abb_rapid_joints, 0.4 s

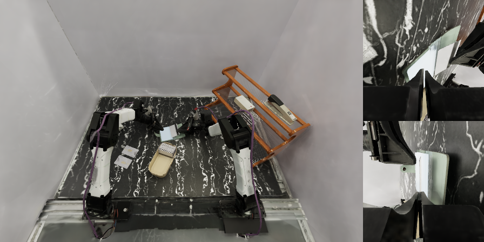R joints 17 134 71 33 -52 56, 430 -18 34, 29 91 -31, 8 -35 -93, 1. L joints -10 136 95 -25 46 -32, 452 90 23, 17 -76 -63, 14 -61 78, 0. Camera -110 -20 812, 62 -2 -79, -1 -100 1
T_ROB_R: MoveAbsJ [16.7,133.7,71.0,33.2,-51.6,55.5], vmax, fine, tool0;
T_ROB_R: g_MoveTo 0.7;
T_ROB_L: MoveAbsJ [-9.7,136.4,95.0,-25.1,46.4,-31.8], vmax, fine, tool0;
T_ROB_L: g_MoveTo 0.0;

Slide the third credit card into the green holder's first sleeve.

T_ROB_R: MoveAbsJ [17.2,133.6,70.3,34.1,-50.9,56.1], vmax, fine, tool0;
T_ROB_R: g_MoveTo 0.0;
